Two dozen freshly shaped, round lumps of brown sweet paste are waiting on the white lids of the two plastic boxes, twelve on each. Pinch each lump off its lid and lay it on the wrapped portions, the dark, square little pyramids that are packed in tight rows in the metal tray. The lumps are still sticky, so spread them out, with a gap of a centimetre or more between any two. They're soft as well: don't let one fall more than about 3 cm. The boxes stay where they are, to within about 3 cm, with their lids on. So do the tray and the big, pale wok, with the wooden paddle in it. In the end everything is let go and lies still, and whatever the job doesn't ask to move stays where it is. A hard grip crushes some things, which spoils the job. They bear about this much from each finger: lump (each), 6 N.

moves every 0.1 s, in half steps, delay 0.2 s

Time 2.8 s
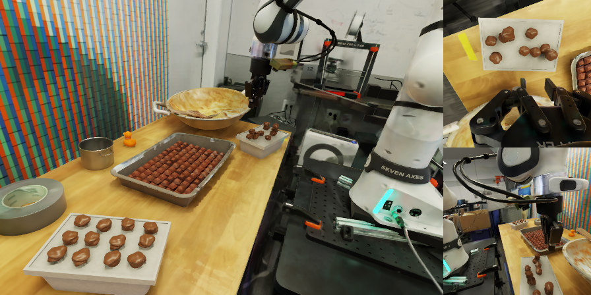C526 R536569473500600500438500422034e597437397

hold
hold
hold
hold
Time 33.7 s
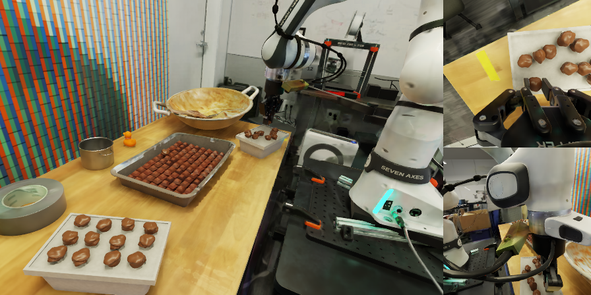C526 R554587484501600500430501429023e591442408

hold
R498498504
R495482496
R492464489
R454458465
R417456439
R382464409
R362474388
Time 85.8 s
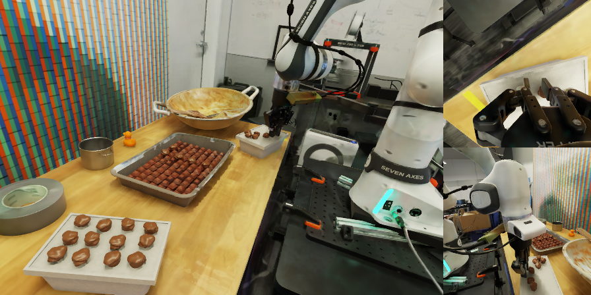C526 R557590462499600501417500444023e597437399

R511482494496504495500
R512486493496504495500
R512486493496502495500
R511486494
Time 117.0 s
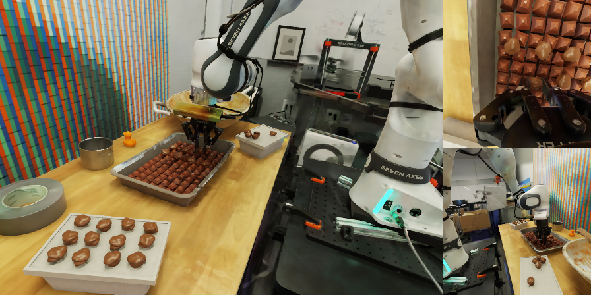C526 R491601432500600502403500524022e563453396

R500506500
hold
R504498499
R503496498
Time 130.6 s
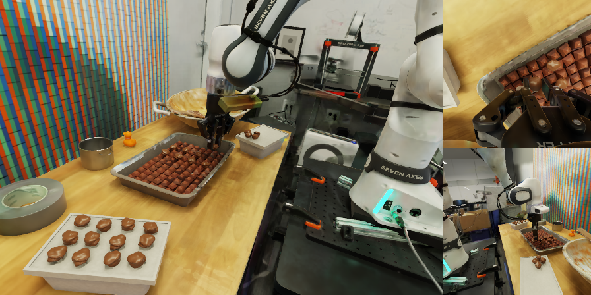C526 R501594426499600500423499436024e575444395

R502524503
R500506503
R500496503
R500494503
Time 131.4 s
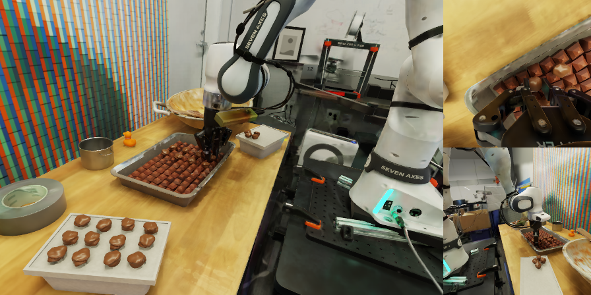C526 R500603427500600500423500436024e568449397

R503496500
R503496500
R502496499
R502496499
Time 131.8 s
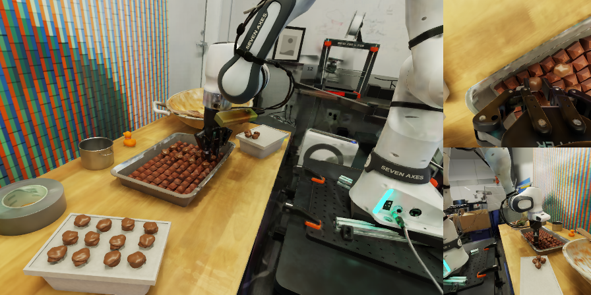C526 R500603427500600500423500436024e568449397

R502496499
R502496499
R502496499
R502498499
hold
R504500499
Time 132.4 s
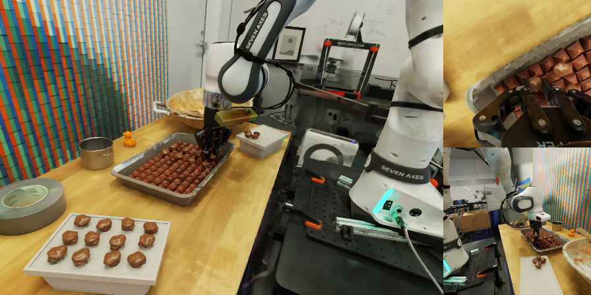C526 R500602427500600500423500436024e568449398

R504500499
R504500499
R504500499
R504500499
R504500499
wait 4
R502498499500500500511
R502498499500500500511
R500500500500500500509
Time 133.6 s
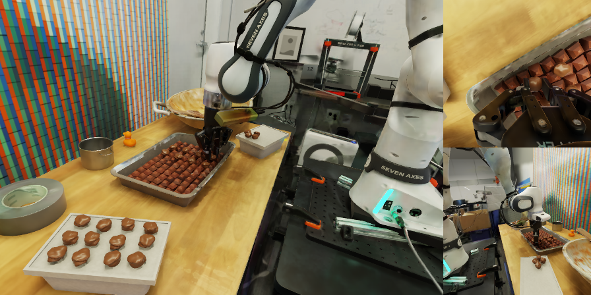C526 R501602427500600500423500436024e568449398

hold
hold
hold
hold
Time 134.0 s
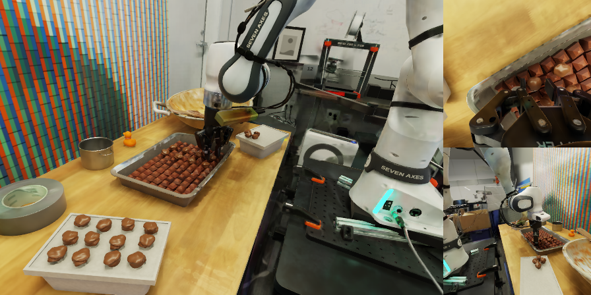C526 R501602427500600500423500436035e569449397

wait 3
R503488498
R508474497
R511442502500510500500
R515412506500522500500
R538396531500546500500
R561392555501564502500
R587420577501580502500
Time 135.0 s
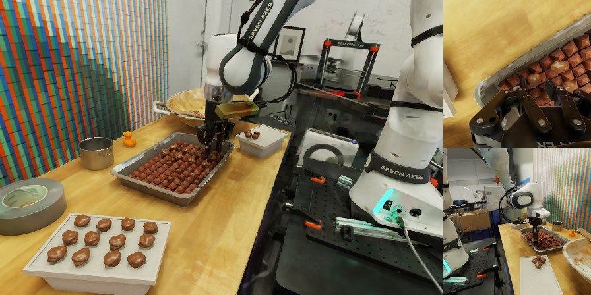C526 R502596428501600500419501441035e574446396

R604450589501588502500
R614476592498594501500
R615492594498596501500
R607498587498596501500
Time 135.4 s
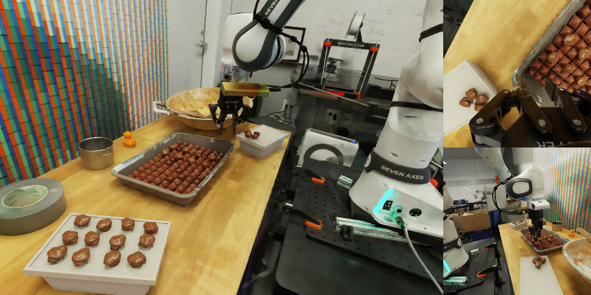C526 R513584440501600501403501476035e585440394

R597498583500596503500
R580498570500592503500
R567496563501590504500
R550496550501574504500
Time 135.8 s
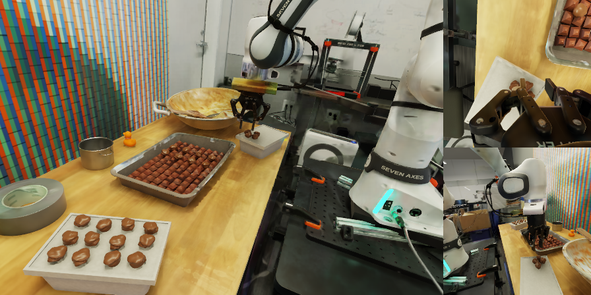C526 R531584455502600500403502524035e591438396

R537496540501560504500
R523498528501538504500
R513498518501524504500
R503498510501512504500
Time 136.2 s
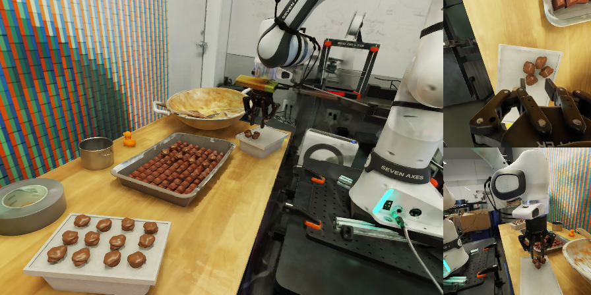C526 R540584463502600500417502556035e593438398

R496498505501508504500
R495498504501506504500
R494498502501506504500
R494498502501504504500
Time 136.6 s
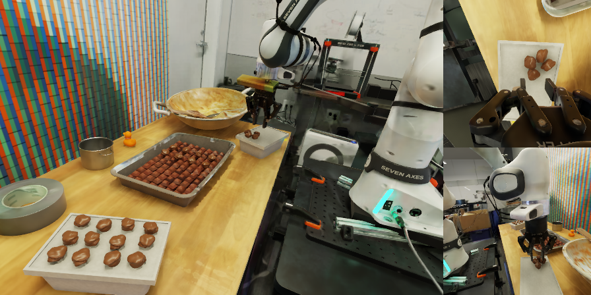C526 R542584464502600500420502561035e594438398

R494498502501504504500
R495498504
R495498504
R495498504
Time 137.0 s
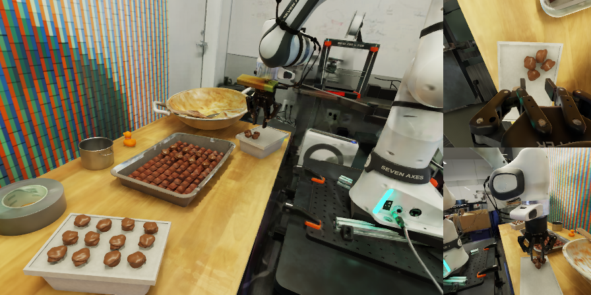C526 R542584464502600500421502562035e594438398

R497500502
hold
hold
hold
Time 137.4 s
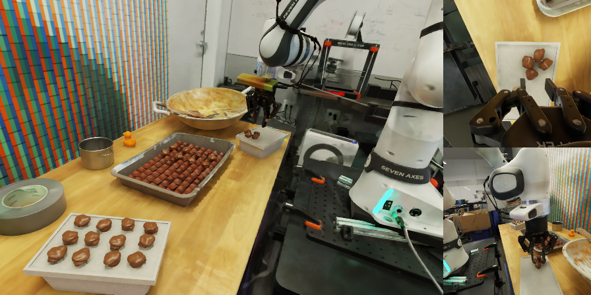C526 R542583465501600500422500563035e594438398

hold
hold
hold
hold
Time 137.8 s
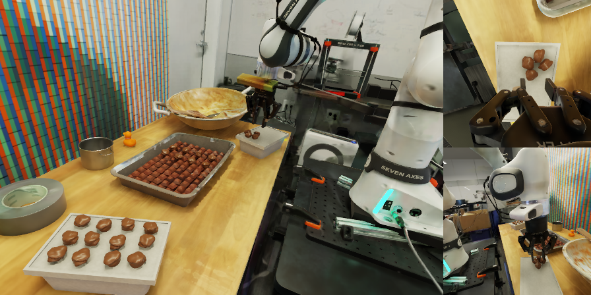C526 R542583464501600500422500562035e594438398

R498512504
R496522508
R497538510
R499552508
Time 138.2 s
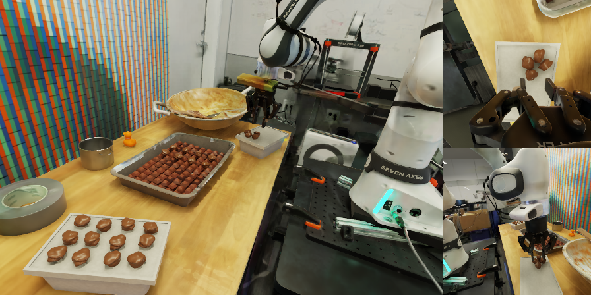C526 R541583464500600500422500562035e594438398

R500556507
R499554506
R495544504
R494534505
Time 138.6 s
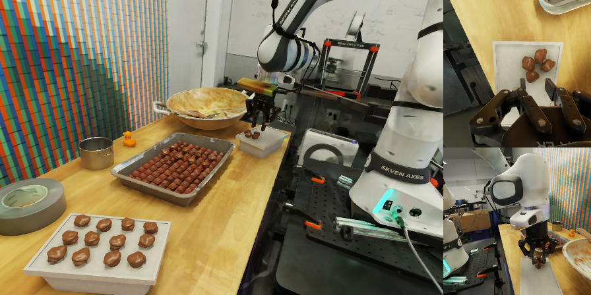C526 R542588465499600500422499562035e591439400

R494522502
R497516500
R497512502499500498488
R497510502499500498488
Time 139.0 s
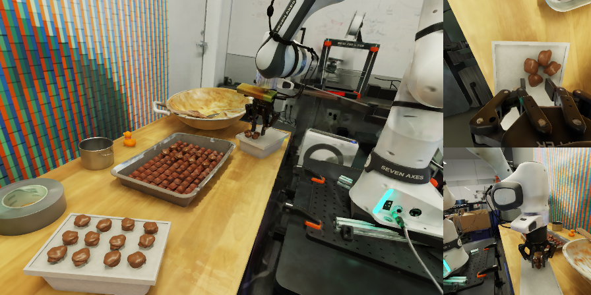C526 R542591465500600500422500562035e588441401

R497510502499500498490
R497510502
R497510502
R497510502
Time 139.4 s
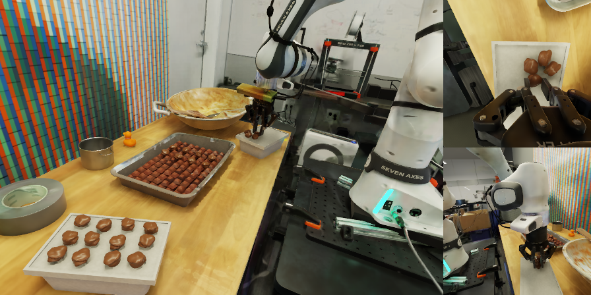C526 R542592465500600500422500562022e588441402

R497510502
R497510502
R498508504
R498506504
R498504504
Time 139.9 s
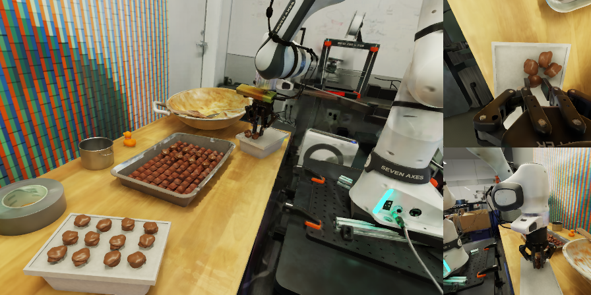C526 R542592464500600500422500562022e587441402

R502496503
R507488502
R507476502
R507466502
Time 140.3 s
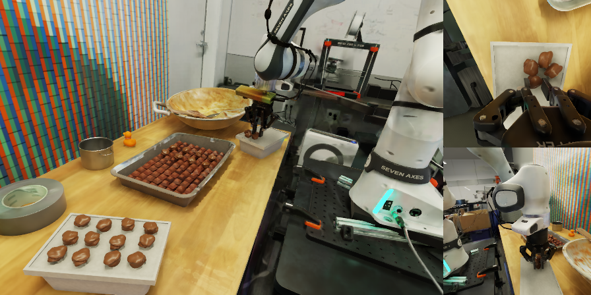C526 R542593465501600500422501562022e586441403

R504458505
R502452506
R506458501
R508464497
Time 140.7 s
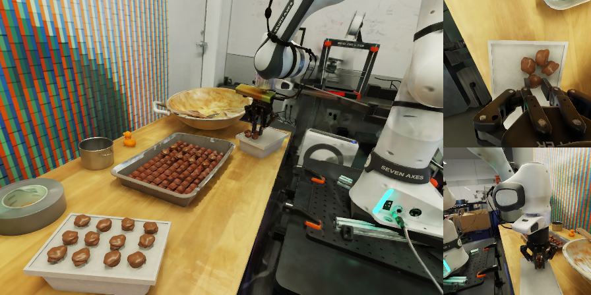C526 R541592466500600500422500562022e587441402

R512472493
R513476490
R514478492
R514478492
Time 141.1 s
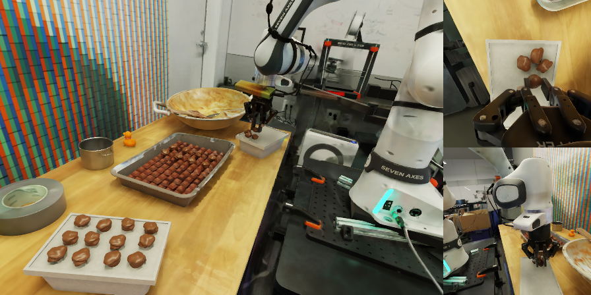C526 R541590467499600501422499562022e588440402

R510480493
R507484492
R503492490
R501500492
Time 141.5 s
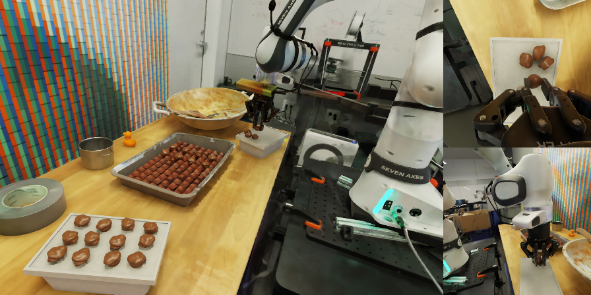C526 R542587467501600500422501562022e590440401

R501504492
R499506496
R500504500
R500502503
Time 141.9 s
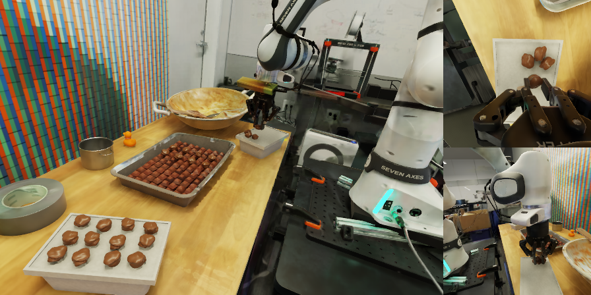C526 R542586466501600500422501562022e591439400

R499502506
R498502504
R498502504
R498502504
R498502504
R498502504
R498502504
R498502504
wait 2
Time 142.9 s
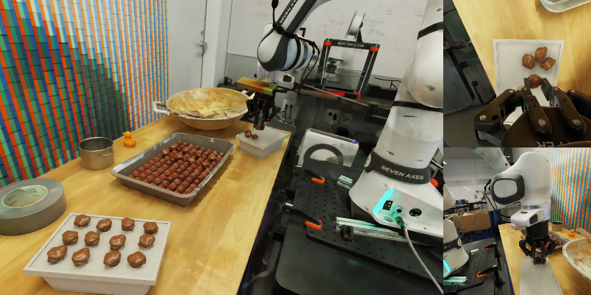C526 R542587466501600500422501562022e591439400

hold
R500484497
R504464495
R488418491
R472374486
R415384476
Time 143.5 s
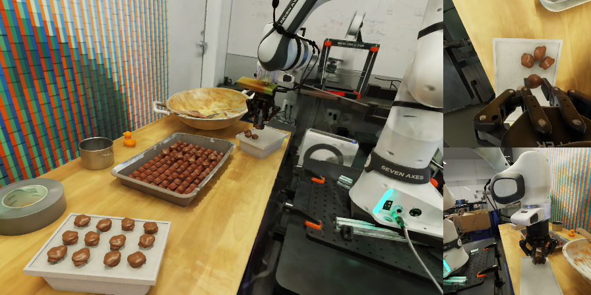C526 R542585466501600501421500562022e592439399

R364410469
R331450461
R315484456495502496500
R309504458494502495500
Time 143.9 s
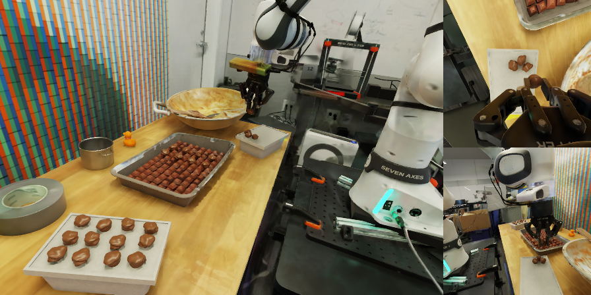C526 R530570464499600502421497562022e597437394

R306514465494504495500
R304524469494504495500
R306532470492504496500
R322572476491504494500
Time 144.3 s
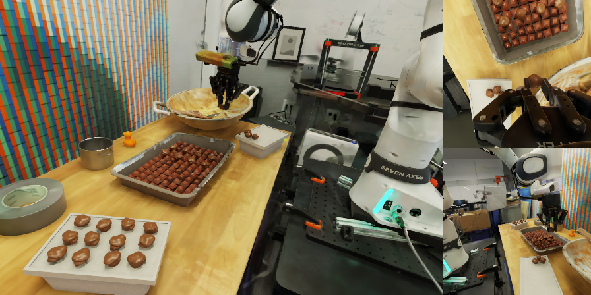C526 R503568457498600503421497561022e585440396

R338610484491504494500
R381640491492504493500
R418656497494504495500
R446640501494504499500
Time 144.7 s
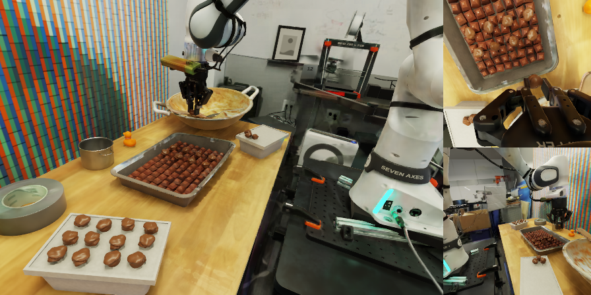C526 R479577453499600503421498561022e568450399

R464616502496504501500
R476578498494504502500
R485548494494504502500
R487522492495504504500
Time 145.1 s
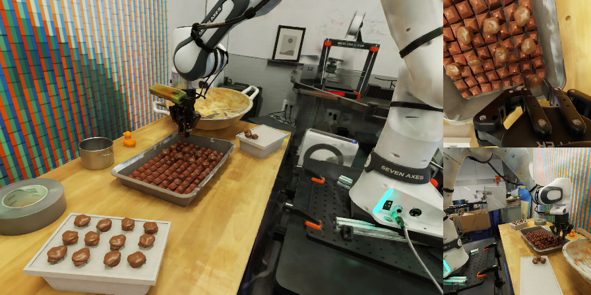C526 R473598453502600502421500561022e555463403

R487506492495504504500
R487500492495504504500
R487498492495504504500
R488500491494504502500
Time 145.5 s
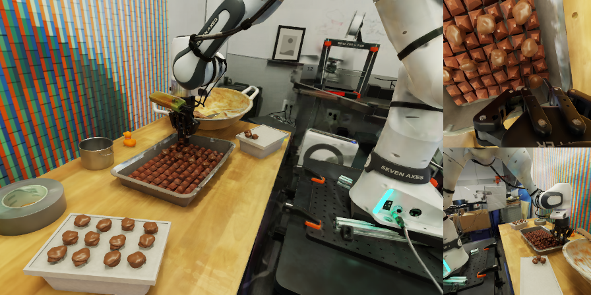C526 R473603453502600502421500561022e553466404

R488500491494504502500
R490500493494502502500
R494500495
hold
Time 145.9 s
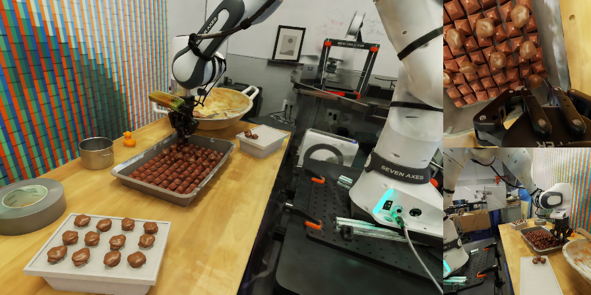C526 R472602453501600502422500562022e553466404

hold
hold
hold
hold
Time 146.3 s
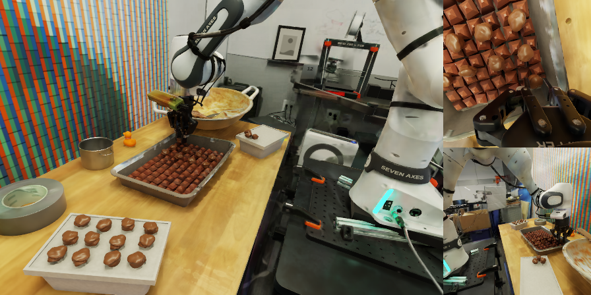C526 R471602452500600500422500563022e553466405

hold
hold
hold
hold
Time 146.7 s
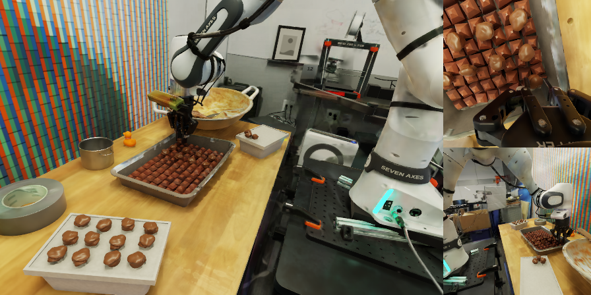C526 R471602452501600500422501562022e553466405

R500500500500500500515
R500500500500500500515
R500500500500500500513
hold
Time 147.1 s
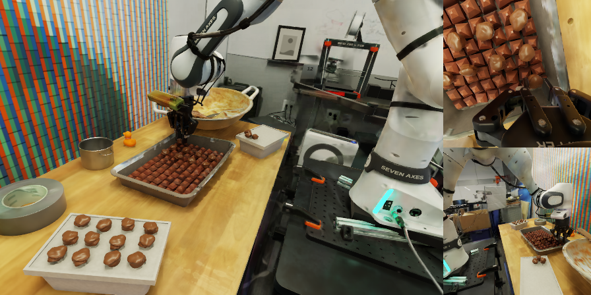C526 R471602452501600499422501562029e553466405

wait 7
R506480498
R511460494
R516410495
R523364498
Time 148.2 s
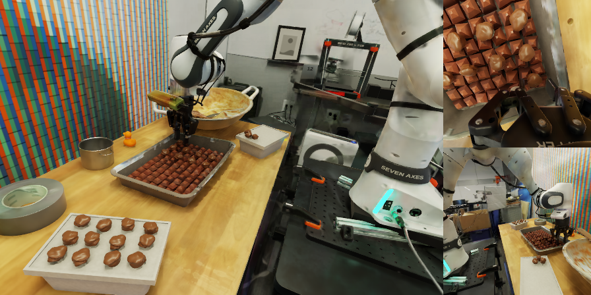C526 R471602452501600499422501562038e553465405

R551330505
R582316509
R630354518504490499500
R670400523504478499500
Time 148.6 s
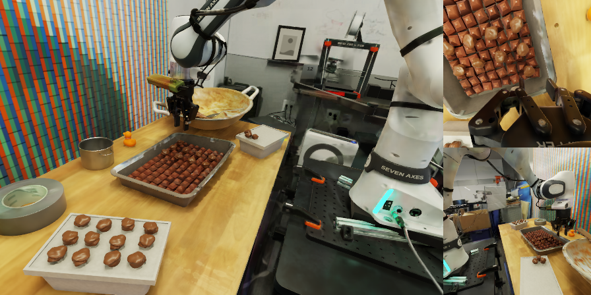C526 R472586453500600498422501562038e559459403

R702450526503456498500
R719482526503440498500
R721496525504424499500
R714498523507416502500
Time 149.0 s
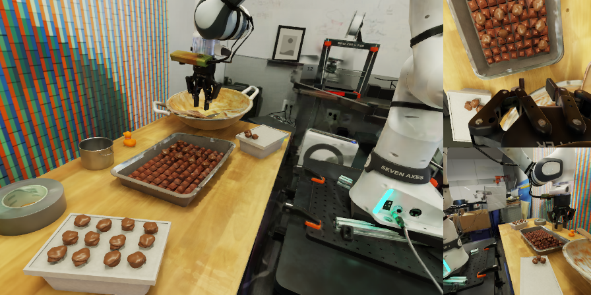C526 R491571459501600497414502552038e575446400

R688516517506414505500
R664532512506414505500
R614552505506428505500
R574566502508442504500
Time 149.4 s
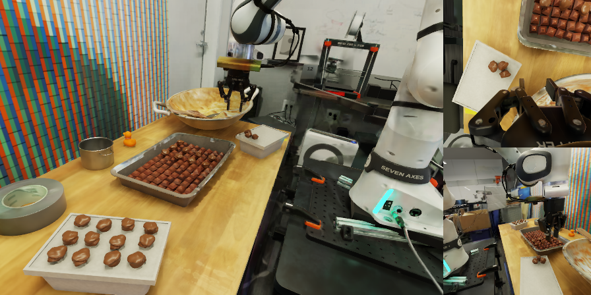C526 R520572465502600497401502514038e588440399

R539558496508464504500
R521548492507480502500
R511532494505490504500
R505518496505496504500
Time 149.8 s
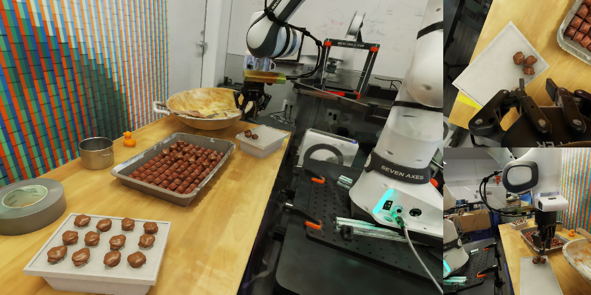C526 R532580465502600498401501486038e591439399

R502508499505498504500
R500504500505500504500
R502504499505500504500
R500504497505500504500
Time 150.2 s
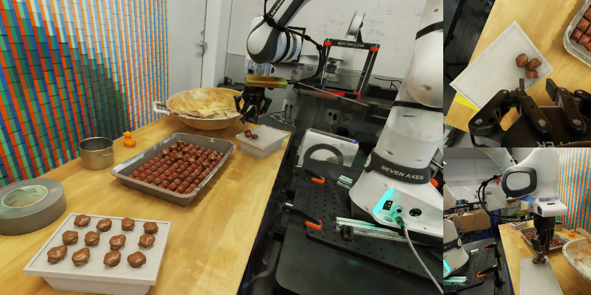C526 R533583465502600498401502484038e589440400

R502504496
R502502496
hold
R500496497
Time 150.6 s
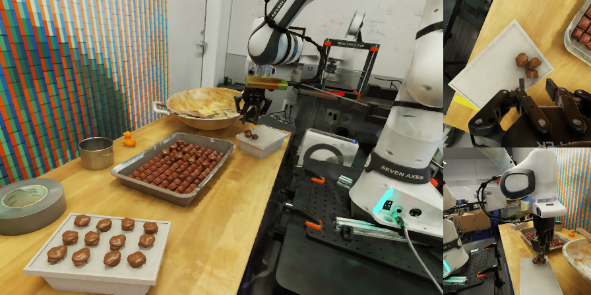C526 R533584465501600499401501484038e589440400

R499494498
R499494498
R500494500
R502496499
R502496499
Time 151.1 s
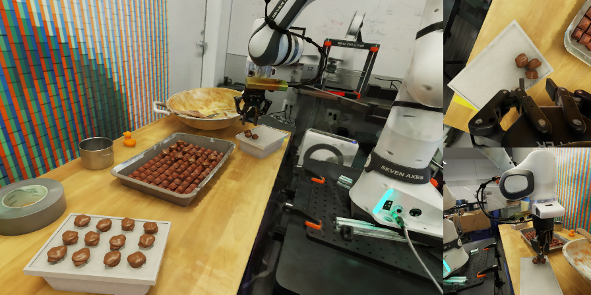C526 R532584465500600500401500484038e589440400

hold
hold
hold
hold
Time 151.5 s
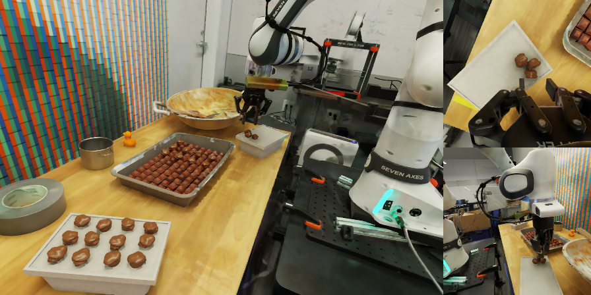C526 R532583465500600500401500484038e590439400

hold
R500512503
R496522505
R496538505
R496550508
R493556508
R493556508
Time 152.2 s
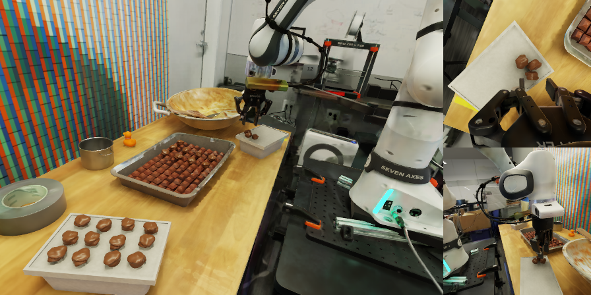C526 R533584464501600500401500484038e589440400

R490546507
R489538508
R491526504
R492520503
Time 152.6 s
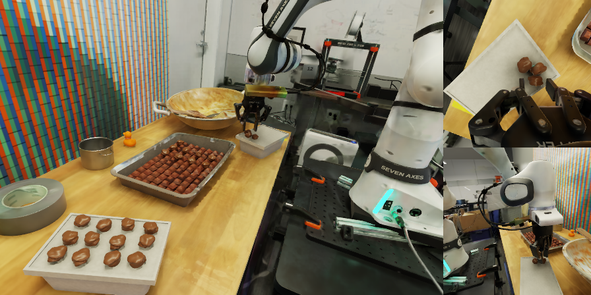C526 R534590464502600500401502484038e586441402

R492516503500498503486
R492514503500500503486
R492514503500500503488
R494514505
